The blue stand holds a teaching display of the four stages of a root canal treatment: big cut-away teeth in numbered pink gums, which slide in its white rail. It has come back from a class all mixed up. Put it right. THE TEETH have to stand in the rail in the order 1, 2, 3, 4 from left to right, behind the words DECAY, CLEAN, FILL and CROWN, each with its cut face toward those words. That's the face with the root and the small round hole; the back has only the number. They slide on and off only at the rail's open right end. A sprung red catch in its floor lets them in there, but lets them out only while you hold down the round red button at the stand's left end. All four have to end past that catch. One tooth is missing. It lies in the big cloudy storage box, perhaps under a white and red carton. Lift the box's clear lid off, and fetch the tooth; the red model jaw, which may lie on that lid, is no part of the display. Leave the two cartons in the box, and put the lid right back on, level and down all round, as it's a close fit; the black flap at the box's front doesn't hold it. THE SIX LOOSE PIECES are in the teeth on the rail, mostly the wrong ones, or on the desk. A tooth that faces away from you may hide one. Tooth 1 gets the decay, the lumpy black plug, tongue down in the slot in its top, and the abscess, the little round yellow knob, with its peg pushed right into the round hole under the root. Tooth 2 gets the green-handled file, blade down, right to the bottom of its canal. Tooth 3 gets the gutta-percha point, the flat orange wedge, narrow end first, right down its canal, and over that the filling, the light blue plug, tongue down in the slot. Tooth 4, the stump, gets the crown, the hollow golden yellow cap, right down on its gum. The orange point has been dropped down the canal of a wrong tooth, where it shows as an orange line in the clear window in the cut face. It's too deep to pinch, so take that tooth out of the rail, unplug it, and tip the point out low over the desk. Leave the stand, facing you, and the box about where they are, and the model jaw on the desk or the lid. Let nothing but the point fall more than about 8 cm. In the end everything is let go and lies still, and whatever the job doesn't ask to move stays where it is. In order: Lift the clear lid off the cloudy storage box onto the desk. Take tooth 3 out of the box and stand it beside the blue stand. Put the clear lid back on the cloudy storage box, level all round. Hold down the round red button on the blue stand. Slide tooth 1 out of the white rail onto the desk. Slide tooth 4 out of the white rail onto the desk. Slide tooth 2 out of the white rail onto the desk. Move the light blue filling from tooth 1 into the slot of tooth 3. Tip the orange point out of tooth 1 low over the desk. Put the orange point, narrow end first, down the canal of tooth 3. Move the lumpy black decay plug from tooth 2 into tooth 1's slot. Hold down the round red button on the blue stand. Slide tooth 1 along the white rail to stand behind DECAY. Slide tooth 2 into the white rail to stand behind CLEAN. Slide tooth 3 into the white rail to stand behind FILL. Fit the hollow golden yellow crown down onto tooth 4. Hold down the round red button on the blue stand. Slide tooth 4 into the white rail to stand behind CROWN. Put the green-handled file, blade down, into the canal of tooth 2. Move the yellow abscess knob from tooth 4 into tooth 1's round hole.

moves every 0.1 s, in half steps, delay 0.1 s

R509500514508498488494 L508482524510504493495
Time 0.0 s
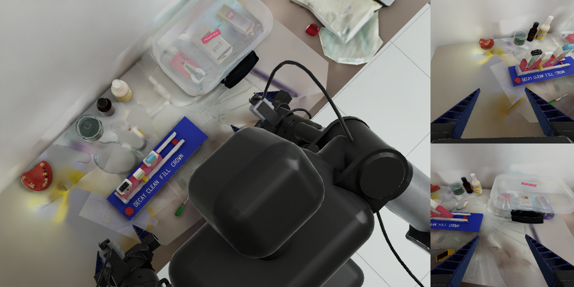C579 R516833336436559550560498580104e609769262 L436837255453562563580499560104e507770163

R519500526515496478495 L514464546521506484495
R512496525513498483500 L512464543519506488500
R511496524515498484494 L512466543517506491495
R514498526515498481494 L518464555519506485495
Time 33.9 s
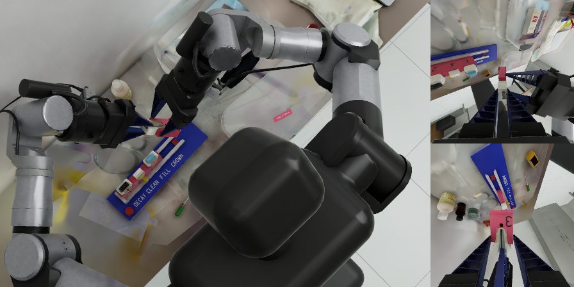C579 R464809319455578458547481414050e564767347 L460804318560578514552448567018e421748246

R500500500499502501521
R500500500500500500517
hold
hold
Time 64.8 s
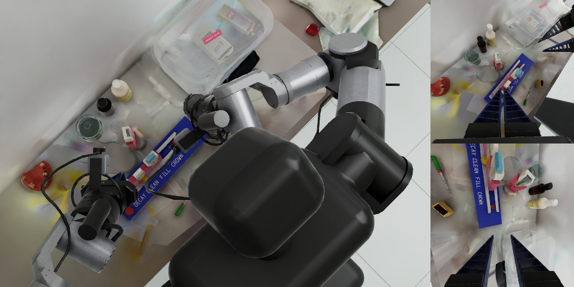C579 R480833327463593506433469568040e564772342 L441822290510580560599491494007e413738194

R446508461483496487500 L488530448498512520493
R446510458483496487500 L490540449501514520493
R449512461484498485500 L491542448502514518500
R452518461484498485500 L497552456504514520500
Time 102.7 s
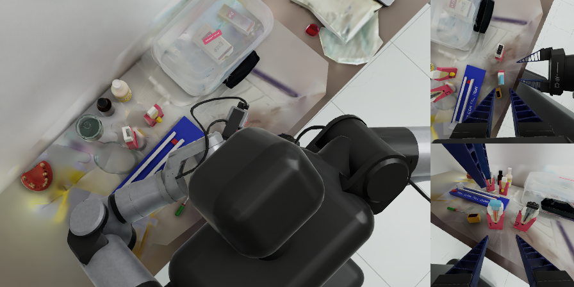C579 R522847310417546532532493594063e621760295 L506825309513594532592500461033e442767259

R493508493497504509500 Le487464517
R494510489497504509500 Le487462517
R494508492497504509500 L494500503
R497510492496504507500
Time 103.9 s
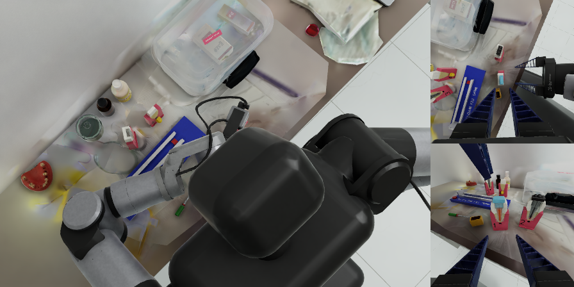C579 R519850308415538535538500592063e617767294 L507825309513594532592500461033e440762261

hold
hold
hold
L499518501
L499532504
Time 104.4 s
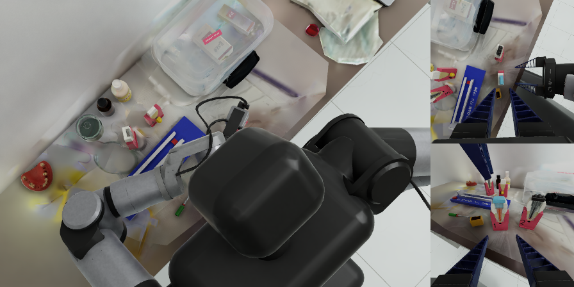C579 R519850308415538535538500592063e617767294 L507826309514594532592500461033e440762261

L497534503
L501518501
L503514503
L506514505
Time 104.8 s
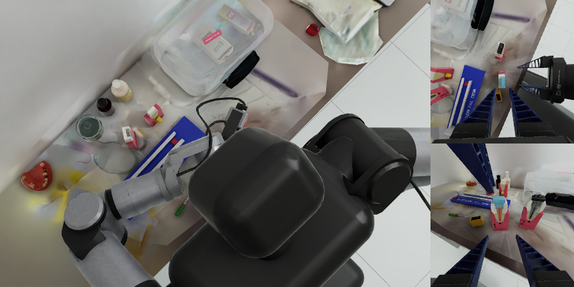C579 R519850308415538535538500592063e617767294 L506831310513594532592500462033e441764260

L504516504
L504514504
L503512503e503496506
L503510503e505494507
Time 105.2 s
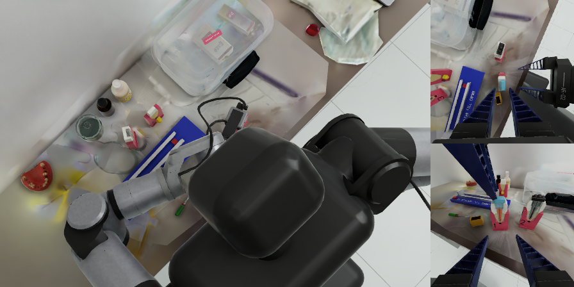C579 R519850308415538535538500592063e617767294 L507834311513594532592500462033e441764260

L501506501
L503506503499500501491
L504506504500500500491
L503504503500500500471
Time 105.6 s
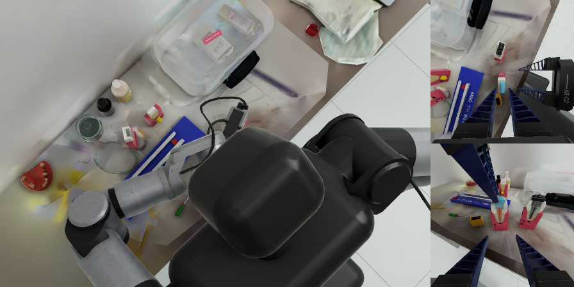C579 R519850308415538535538500592063e617767294 L507835311513594531592500462025e442764261

L500502500500500500475
L501500499500502500489
L503500500500502500489
L503500500500500500489
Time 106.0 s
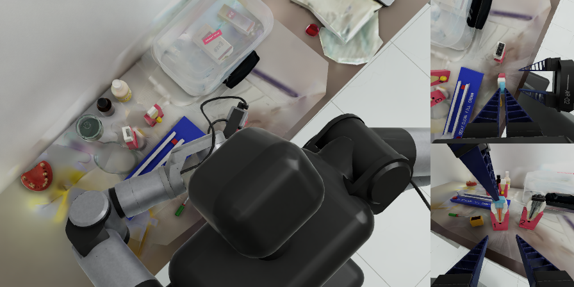C579 R519850308415538535538500592063e617767294 L507835311513594531592500462011e442764261

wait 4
R480508504501502501500
R461516510501504501500
R471512508
R476510511500502500500
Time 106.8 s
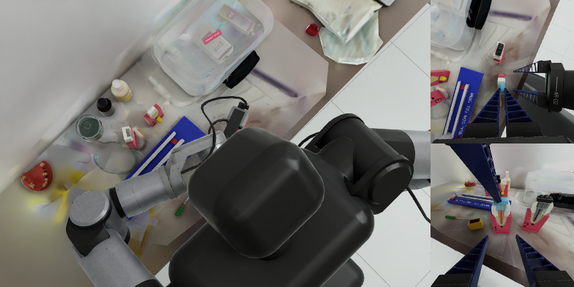C579 R514852309415537537540500592063e614771292 L507835311513594531592500462011e442764261

R475514509499504499500
R471510511
R486508506
R489506506
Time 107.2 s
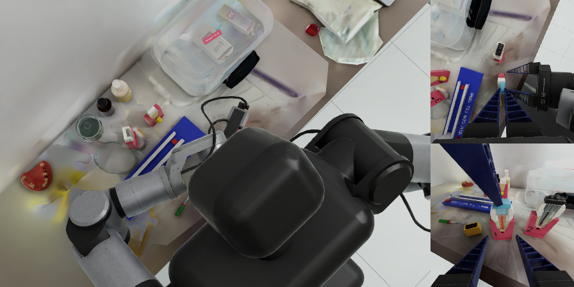C579 R510854310416537539542500591063e612774291 L507835311513594531592500462011e442764261

R488508508
R486506509
R489506506
R490506505
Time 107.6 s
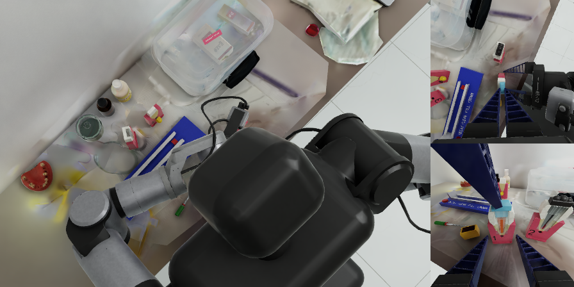C579 R507855311416538539542500591063e610776291 L507835311513594531592500462011e442764261

R493504505
R496504504
R494504503
R492504503
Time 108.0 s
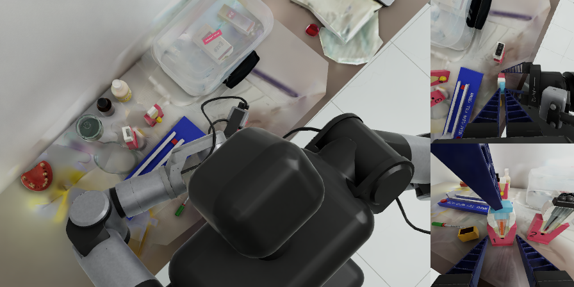C579 R506856312416538539542500591063e609777291 L507835311513594531592500462011e442764261

R494502503500500500460
R499502501500500500460
R501502501500500500460
R500502500500500500460
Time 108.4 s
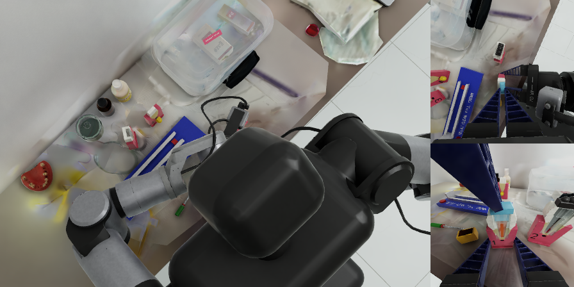C579 R505856313416537539542500591048e609777291 L507835311513594531592500462011e442764261

R500502500500500500460
R500502500500500500460
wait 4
L499476499
L497452500
